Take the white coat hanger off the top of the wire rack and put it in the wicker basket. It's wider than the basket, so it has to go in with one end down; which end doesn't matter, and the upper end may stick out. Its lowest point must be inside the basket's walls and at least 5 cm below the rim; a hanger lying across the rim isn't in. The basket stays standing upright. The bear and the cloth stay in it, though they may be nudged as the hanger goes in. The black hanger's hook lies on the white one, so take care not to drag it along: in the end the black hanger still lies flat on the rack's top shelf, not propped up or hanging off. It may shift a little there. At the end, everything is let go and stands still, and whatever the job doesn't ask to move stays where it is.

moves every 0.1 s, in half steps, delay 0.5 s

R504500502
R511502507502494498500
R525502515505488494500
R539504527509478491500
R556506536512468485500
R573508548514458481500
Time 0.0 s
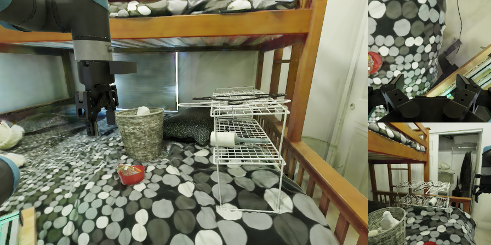C518 R450541360497600499492499400085

R586508560517448476500
R599510569519440470500
R608508578520432466500
R615506585519424460500
R621504592517418456500
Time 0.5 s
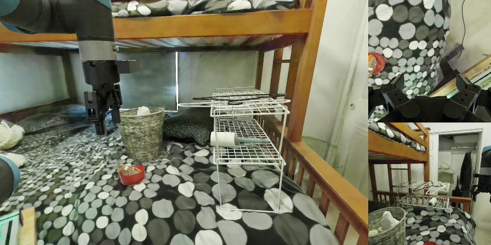C518 R455541362501600502500502400085

R624502596516414449500
R624498600512410443500
R619496602511408439500
R615492603507406434500
R607488605504404430500
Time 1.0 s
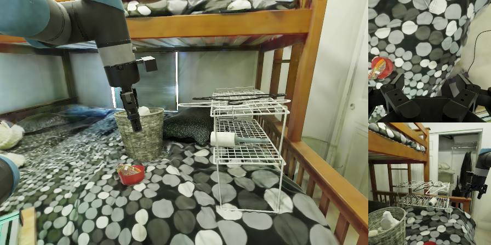C518 R471541372515598514532509406085

R599486604500406426500
R589484601497406421500
R578482597495410419500
R566480592493414417500
R555480587491418417500
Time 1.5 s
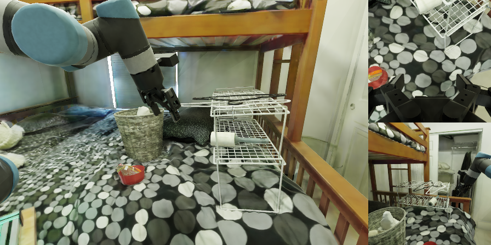C518 R490540387532589532573499431085

R543480581489424418500
R534482576487430420500
R524484569487436422500
R515488562486444428500
R508490553487450434500
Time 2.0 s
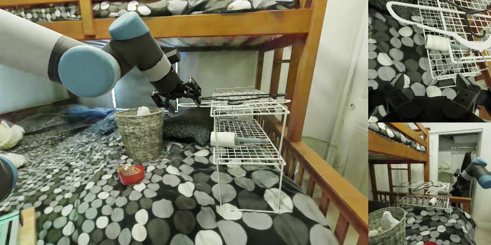C518 R504536402546573551589463472085

R503492545489458440500
R500494536489464451500
R497498530493472459500
R496500522493480471500
R496504514496488481500
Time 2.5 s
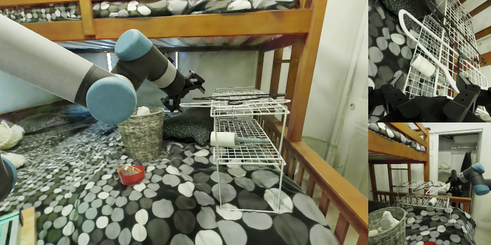C518 R510533413552555565570429505085

R495506508497492490500
R495506506
R496508504
R498508502
R498506502
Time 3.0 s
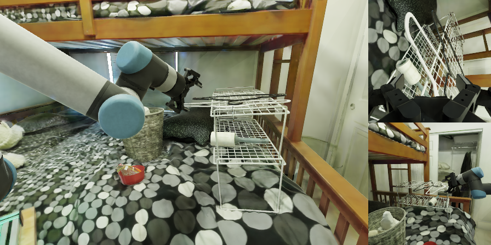C518 R511531418553545572547414519085

R498506502
hold
hold
hold
hold
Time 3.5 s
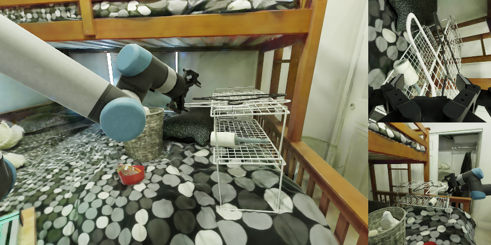C518 R510531419553544573544412521085

hold
R502506504501496488494
R501514510503492476494
R500522516502486464488
R500528520503484456488
R501530524504482450486
R503532528506482448486
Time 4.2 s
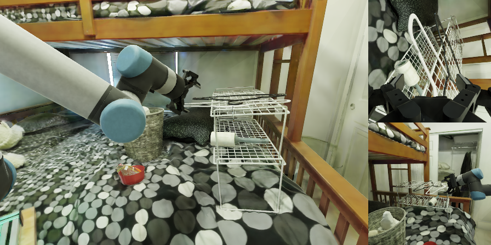C518 R510532419553544573544413521085

R502526522504486460492
R503522525508488467479
R505520527509490473486
R507518529511492475487
R509514529511494477487
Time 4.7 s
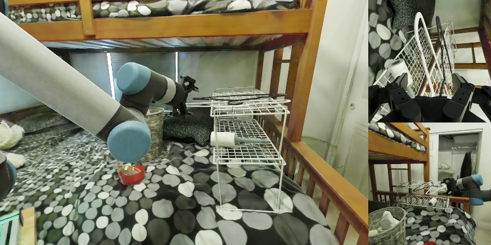C518 R510535422555533577526406522073

R511510527510496481481
R513508526510496487483
R513504524509498491483
R516502522507498493483
R514502520507498495500
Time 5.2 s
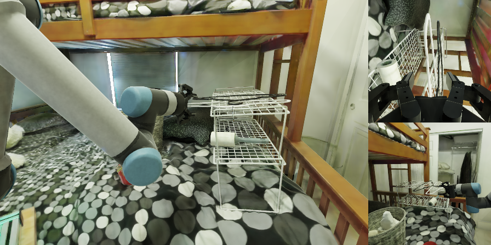C518 R511538426555520581508402519053

R514500520507500495500
R512500517507500495500
R512500515504500496500
R511500513
R511500511504500496500
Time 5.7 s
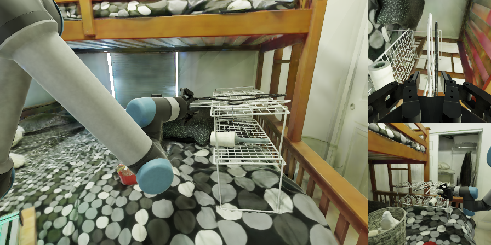C518 R513540430554512583501401514035

R509500511
R509500509
R507498509
R507498507502500498500
R507498507
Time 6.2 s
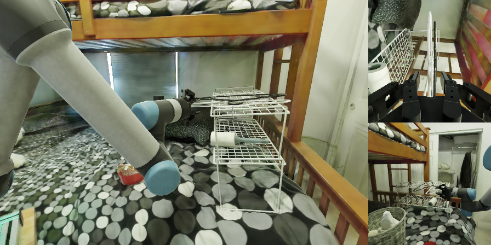C518 R514540432554509583499401512035

R507498507504500498500
R507500507
R507500507
R507500507
R507498507502500496500
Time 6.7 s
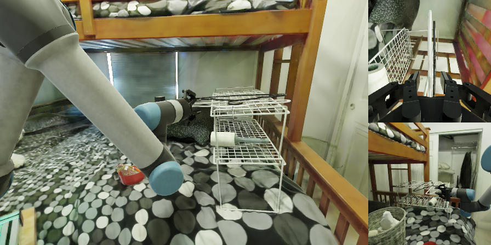C518 R515540434554507584498401510035

R507498507
R507498507
R505498507
R506498505
R504498502
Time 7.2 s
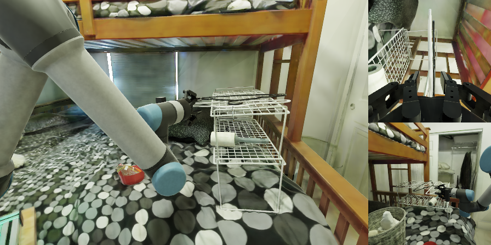C518 R516541435554506584497400509035

hold
hold
hold
R502498500502500500465
R502498500502500500465
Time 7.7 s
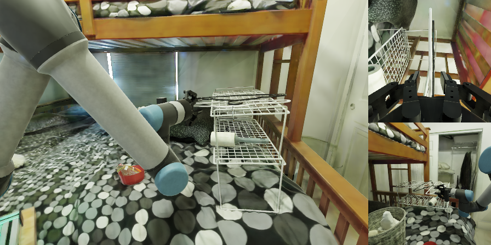C518 R516541436554505584496400508035

R502500500502500500465
hold
R500500500500500500479
R500500500500500500494
hold
hold
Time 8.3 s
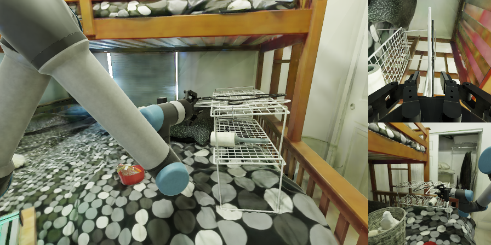C518 R517540436554504584496400508028

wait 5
R500490502494500503496
R500478504487500507496
R500466504481502510496
R499458506477502511496
R498460504479502510496
R498456504479500510496
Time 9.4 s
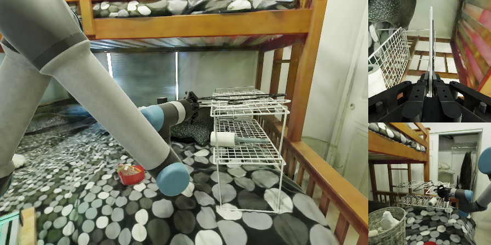C518 R517540436554504584496400508004

R496454502481500510496
R496452502481500510496
R498448502481500510496
R498444500481500510496
R498450500485500508496
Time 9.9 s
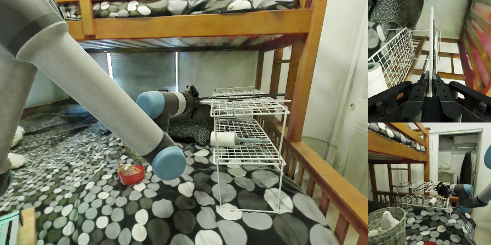C518 R517537436554515583501401517004

R498448498487500511496
R498448498487500511496
R498446496489500511496
R500444496489500511496
R501442494489500511496
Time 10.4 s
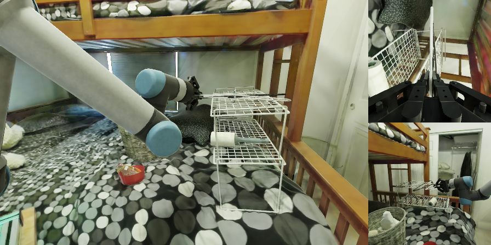C518 R517531437553527580508404527004

R501444494489500511496
R498452484491500509496
R497460473495500509496
R496466463497500508496
R495470457499500508496
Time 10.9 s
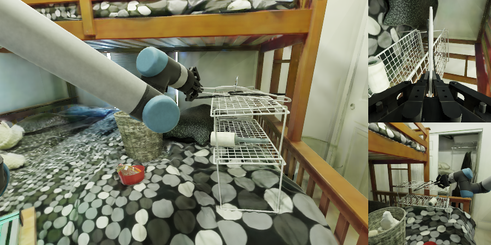C518 R517524436551536578514407533004

R495472453501500508496
R495476457501500506496
R495482457
R495488455
R493492453502502502496
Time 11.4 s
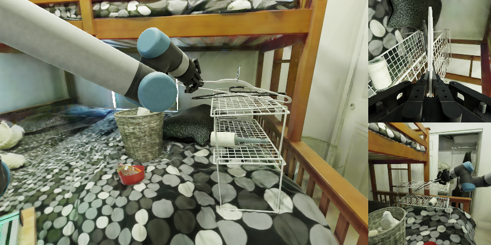C518 R517519434548542577519409537004

R491494451
R492494449
R491494451
R491496451502500500496
R491498451
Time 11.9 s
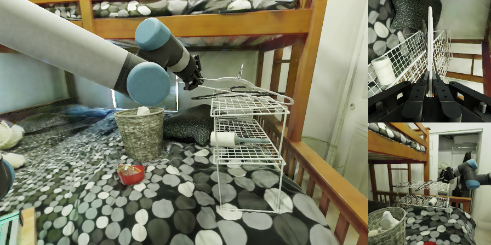C518 R516517427547544577523410537004

R491498451504500500496
R490500449
R490500449
R489500451504502498496
R489498453506502497496
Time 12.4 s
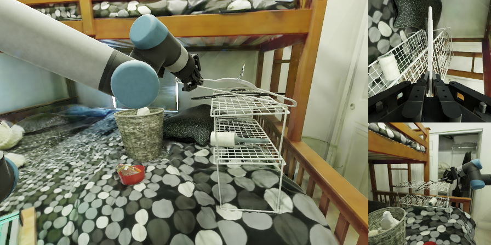C518 R515516420547544577524410536003

R487498452509502495496
R487496452509502493496
R485494450509502493496
R485494450511502493496
R485494454509502493496
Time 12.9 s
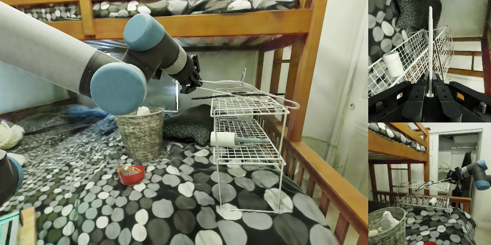C518 R514517413547543578524410535003

R485494454515502490496
R485492454520504486496
R485490452526504481496
R487490458524504483496
R494490463531502477496
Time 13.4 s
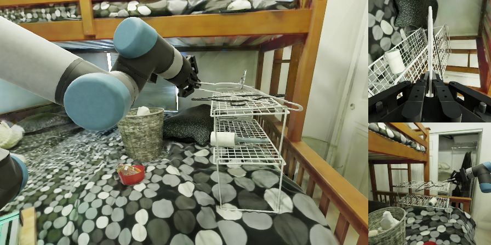C518 R512517406548538579523408531003

R500490466535498472496
R505488472538494462496
R507488477541492456496
R504488480540490452496
R504486482538488450496
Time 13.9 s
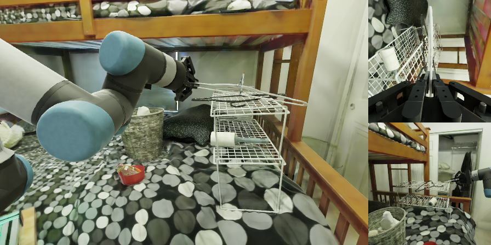C518 R510516400552526581516403520003

R504484482536486448496
R504482482534484445496
R506476485529486455496
R508470487524486462496
R507464489519488470496
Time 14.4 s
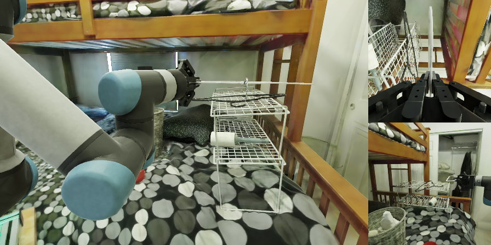C518 R511513396552499585497400501003

R509458491515488475496
R509462491512492481496
R507472493508494487496
R507482495505496492496
R504490496
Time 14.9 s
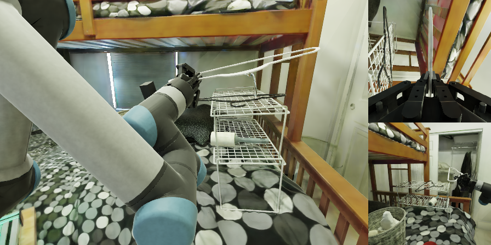C518 R512509394542472586474405483003

R502496496
R502498496
hold
hold
hold
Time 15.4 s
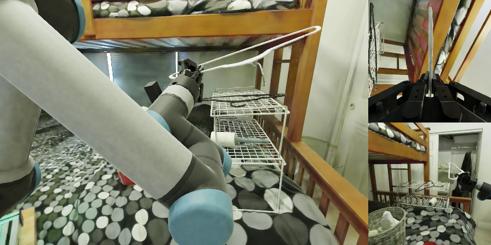C518 R513505393536464586466409476003

hold
hold
hold
hold
R495496509502498502496
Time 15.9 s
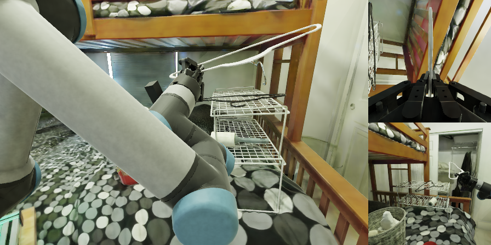C518 R513504393535463586466409475003

R481488530505492513496
R459474564511482525496
R428456603519468542496
R394440641525456561496
R360426674530444578496
R325418696532434594496
R354436657524446575496
R329434662523442585496
R304436665520438593496
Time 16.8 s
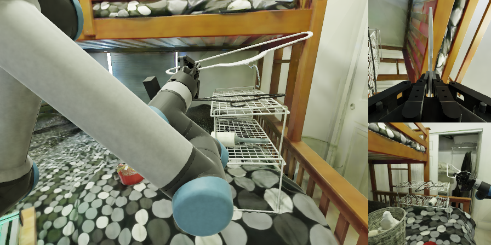C518 R509502399533463587476408470003

R338448631514450574496
R308446637513442586496
R283448637508438593496
R321460607506450575496
R297462606503446585496
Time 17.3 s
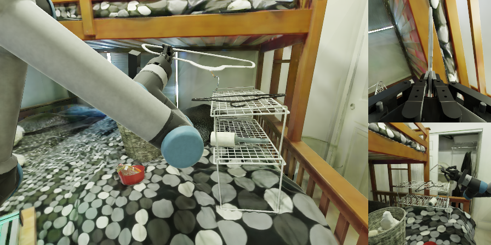C518 R488492424523462590526414457003

R282466598498446588496
R264468592494442592496
R309476567494454572496
R315480556492458570496
R330484543491462561496
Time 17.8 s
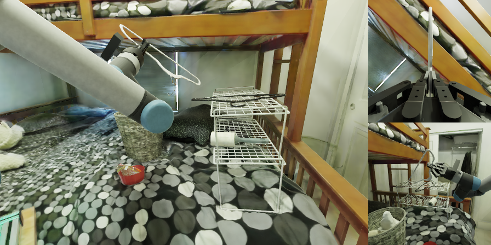C518 R460485445512464593572439467003

R345488533490466555496
R375490524491474543496
R412492514493482529496
R445494506496490518496
R468496502499494510496
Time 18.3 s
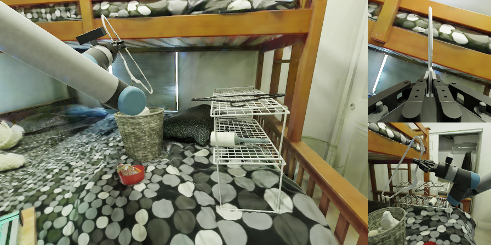C518 R431481458502469595596474490003

R482496500
R488496499
R492498497
R494498497
R496498498
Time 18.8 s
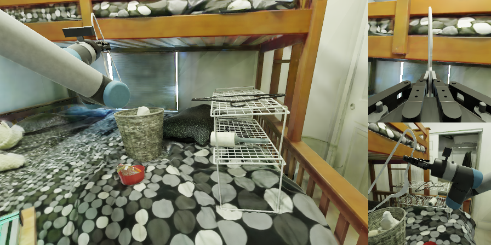C518 R414480462496473596600495502003

hold
hold
hold
hold
hold
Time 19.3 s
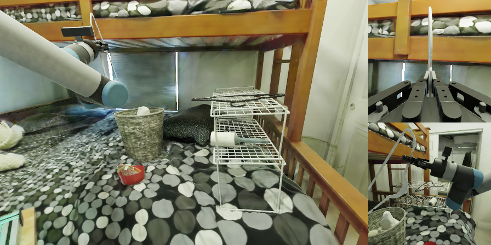C518 R413480462496473596600496504003

R503510508494500499496
R506518515488498499496
R509528523482496500496
R511532527478494500496
R513532530478494502496
R515534528478494502496
R517534528480494500496
R517536528482494500496
R519538528482494500496
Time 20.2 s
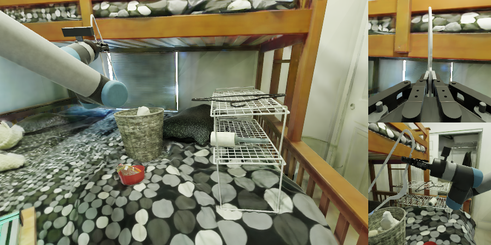C518 R413482463495477597600496505003

R519538528482494500496
R519540526484492500496
R519542526486492500496
R521542527488492501496
R521544525488490501496
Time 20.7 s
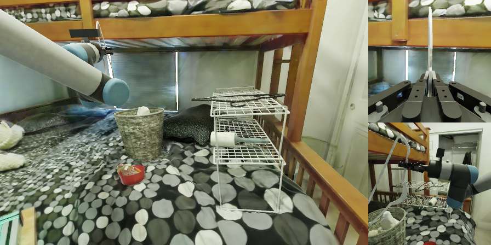C518 R414487467491487599600498508003

R521542525490492501496
R519544524490492501496
R519544524490492499496
R519546526490494499496
R519546526488494499496
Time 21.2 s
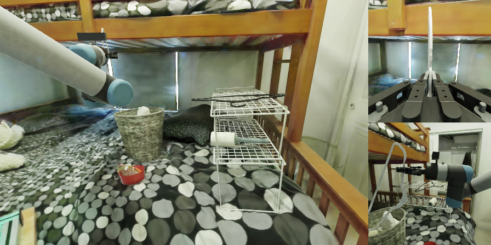C518 R416492471487495599599498513003

R519544524490494499496
R515542528488496499496
R511538531488498499496
R506538537486500498496
R500536540486500498496
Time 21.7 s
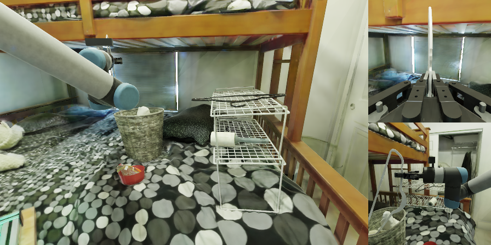C518 R418498474483500599599499517003

R498534540486500498496
R498534540486500498496
R495532542486500498496
R495532542484500498496
R495532544484500496496
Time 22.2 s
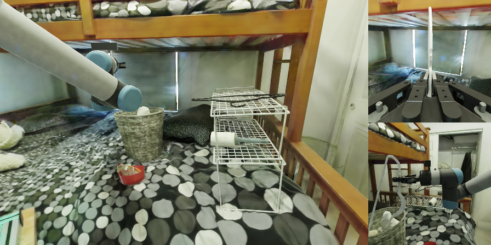C518 R420504478481506598598499519003

R495532542484500496496
R495532544482500496496
R495532544482500496496
R497530546480500496496
R497530546480500496496
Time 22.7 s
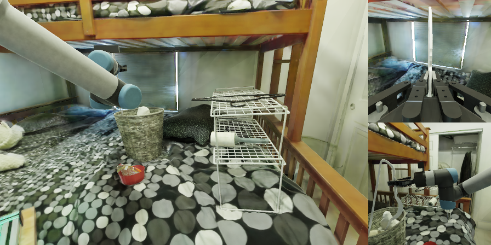C518 R419508484481513597598500519003

R497530544480500498496
R497530544480500498496
R497530544480500498496
R497532544480500496496
R497532544480500496496
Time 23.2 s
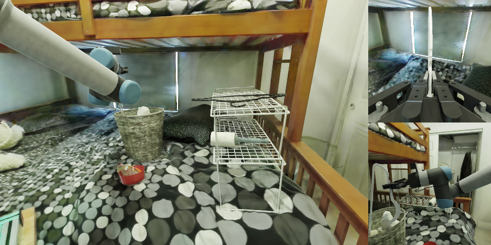C518 R418512490482522596598499519003

R497530544480500496496
R497532544480500496496
R497532544480500496496
R497534544480500498496
R497534544482500498496
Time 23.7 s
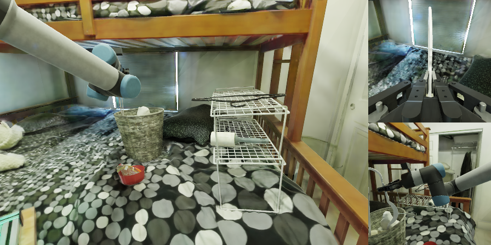C518 R417516496483532593598499519003

R497534542482500498496
R496534540484500496496
R496536540484500496496
R496538538484500496496
R496540540484500496496
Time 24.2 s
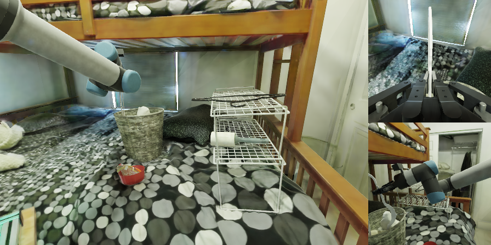C518 R417520502483541590598499519003

R496538538484500498496
R498540538484500498496
R498540536484500498496
R498542536484500498496
R498542536484500498496
